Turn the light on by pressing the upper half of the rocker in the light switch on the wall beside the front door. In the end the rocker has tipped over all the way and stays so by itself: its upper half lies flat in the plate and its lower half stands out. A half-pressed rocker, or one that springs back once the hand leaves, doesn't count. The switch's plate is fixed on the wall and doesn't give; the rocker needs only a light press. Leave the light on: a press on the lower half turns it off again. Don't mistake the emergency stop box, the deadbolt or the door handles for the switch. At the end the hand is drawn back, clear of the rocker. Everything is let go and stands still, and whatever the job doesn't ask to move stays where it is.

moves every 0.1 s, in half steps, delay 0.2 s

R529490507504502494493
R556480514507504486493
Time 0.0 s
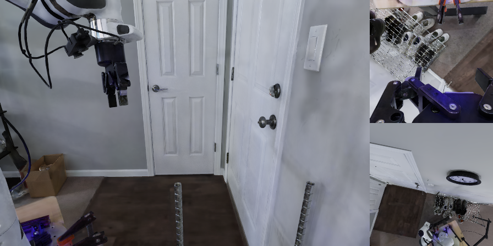C520 R455541394511596475444527578088e379453315

R582472520511508480485
R599464524512508476490
R604462526512510476493
R606462530512510476490
R606464532512512476490
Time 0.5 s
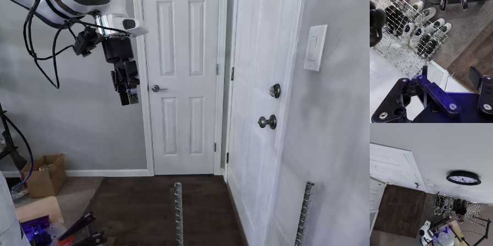C520 R468537396522596481449528582071e379452317

R606464532512512476490
R606464532513510475488
R606464532513510475490
R606464532514510477493
R606464532512510478490
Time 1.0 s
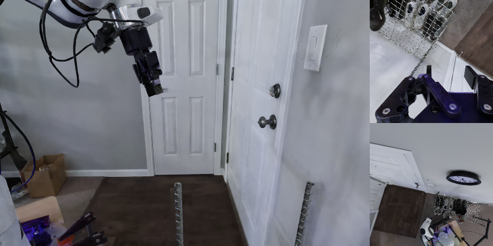C520 R484531400534593487457528586051e381451321

R608464531512510478489
R609466533512512476493
R609466533513512475490
R610466534513510475490
R608466535513510475490
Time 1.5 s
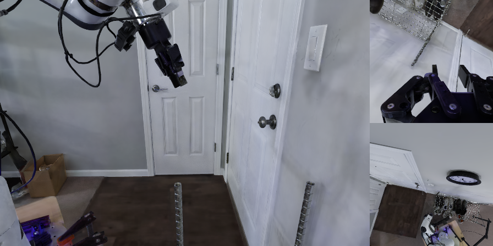C520 R501525404547588492466527590040e386450326

R607466533513510475489
R608466535514510477490
R608466535514510477493
R610466534514510477490
R610466534513508475490
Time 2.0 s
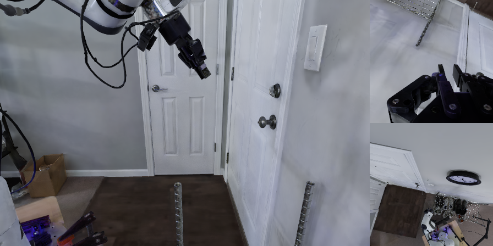C520 R519520407559581496475524594020e393448332

R610466534513508475492
R610466534514508477490
R610466536514508477490
R610466536516508476490
R610468536516508476500
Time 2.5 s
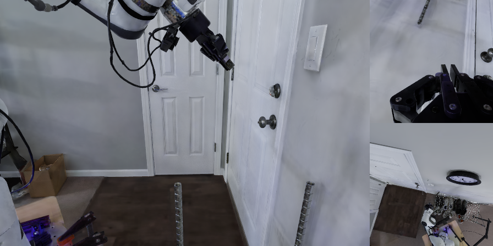C520 R537514411570571497483520597001e403448337

R612468536516508476500
R612468536516508476500
R615468537516508476500
R615468537518508475500
R617470536518506475500
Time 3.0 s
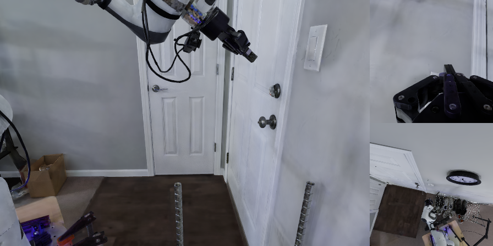C520 R554509414580560498492515599000e416449340

R616470534518506475500
R613474531517506478500
R603476529516504480500
R578480522511504485500
R568482517510504487500
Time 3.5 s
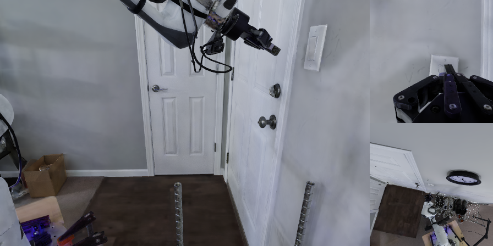C520 R572505418588548498498507600000e430452342

R560482514508504488500
R555482512507504486500
R550484512506504489500
R543486510506504489500
R539488510505504491500
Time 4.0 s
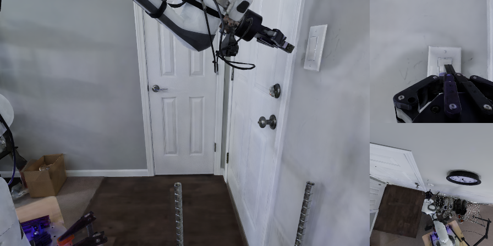C520 R581504419590543499500503600000e438455343

R536488509504504490500
R534488508502504490500
R533488506502504490500
R528488506503504492500
R524488505501502493500
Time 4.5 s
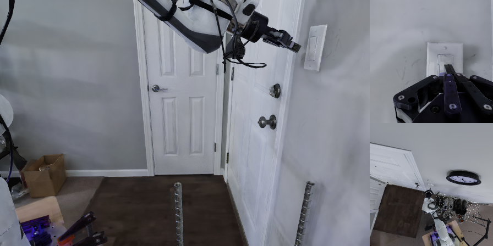C520 R585504420592540499501501600000e441457344

R518488506
R515488505
R513490505
R512490504
R510492504
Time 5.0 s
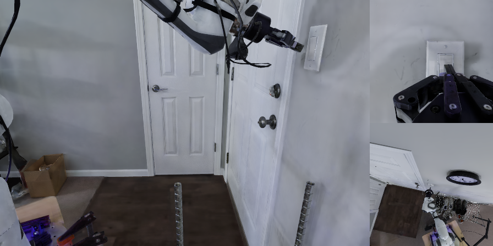C520 R587503420592539499501500600000e443457344

R507496501
R504498500
hold
hold
hold
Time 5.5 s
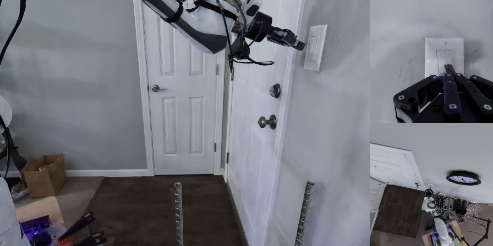C520 R588502421593537499501500600000e443458345

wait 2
R504498500
R509498501
R509498501
R513498501
R518498501
R516498502
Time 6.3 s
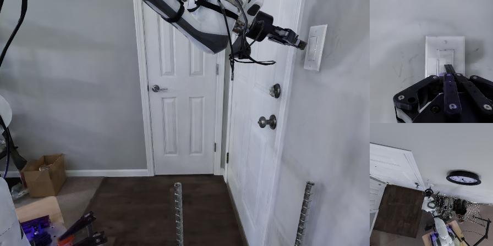C520 R589502420593537498502500600000e444458345

R518500501
R519500503
R516500502
R514500503
R512500504
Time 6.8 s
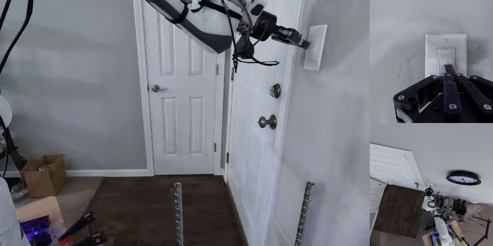C520 R592501420593536498502498600000e446459345

R512500502
R512500502
R513500501
R514500503
R514500503
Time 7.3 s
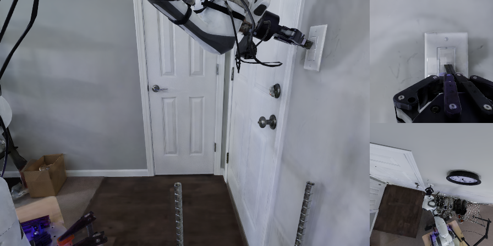C520 R594501420593536498503498600000e447460345

R514502503
R516502502
R518502501
R522502500
R524502501
R500500500500500500500
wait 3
R480492500
R461484499
R430460499500500500540
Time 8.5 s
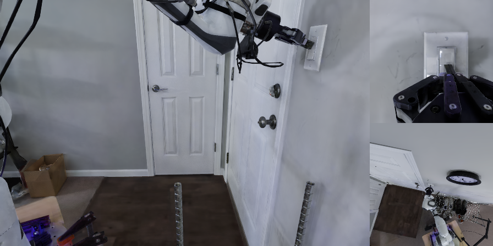C520 R594501421593536498502499600000e447460346

R404442492500500500540
R392436486499502503540
R390440481500502504540
R414466480498502505540
R439490478494502507540
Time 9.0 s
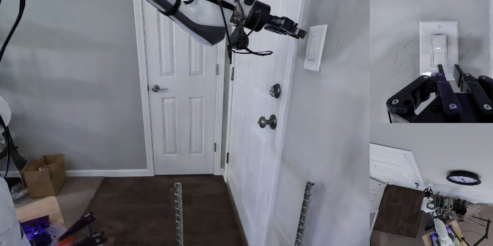C520 R584491423594534500501496600032e440456345

R461510479494502507540
R473518483494502507537
R479518487494500507528
R480514489494500507519
R483508490496500506510
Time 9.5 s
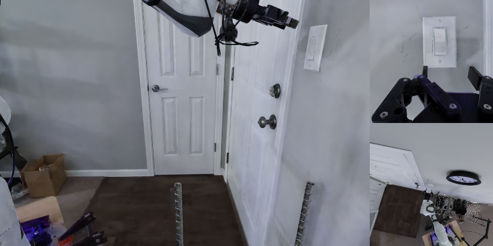C520 R579489422594534499502497600078e433453343

R487502490
R491498493
R497498497
hold
hold
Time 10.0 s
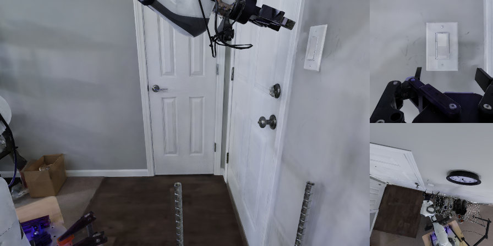C520 R576489420593536498503499600088e432452343

R503502503
R503502503
R503502503
R503502503
R503502503
R503502503
R503502503
R503502503
R503500503
R503500503
R503498503
R503498503
R503498503
R503498503
R503498503
R503496503
R503498503
hold
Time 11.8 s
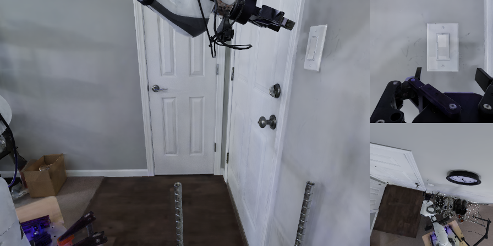C520 R576490420593537498503499600088e431452343

hold
hold
hold
hold
hold
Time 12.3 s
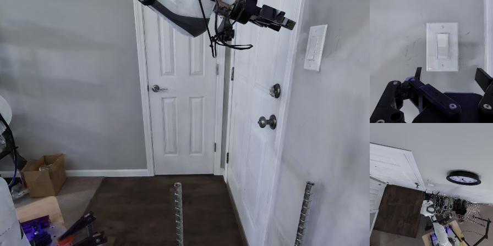C520 R577490421593537498503498600088e432453343

hold
hold
hold
hold
hold
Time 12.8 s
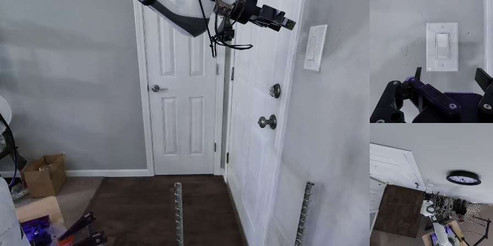C520 R577490421593537498503498600088e432453343

done
